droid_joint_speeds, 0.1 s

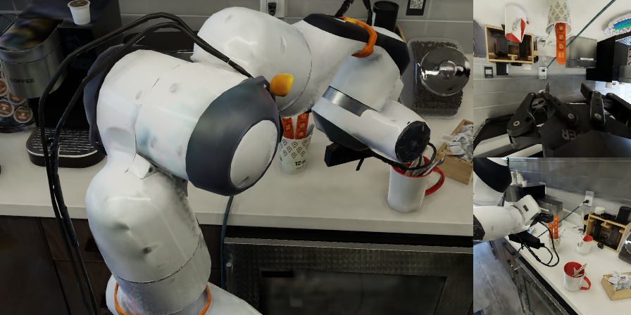R joints -28 -14 -7 -140 95 125 -126, 554 -170 292, 88 40 -27, -42 91 0, 71. Camera -465 -130 901, 78 10 -62, 11 -99 -2

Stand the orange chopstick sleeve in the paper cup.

[0.00, 0.00, 0.00, 0.00, 0.00, 0.00, 0.00, 0.20]
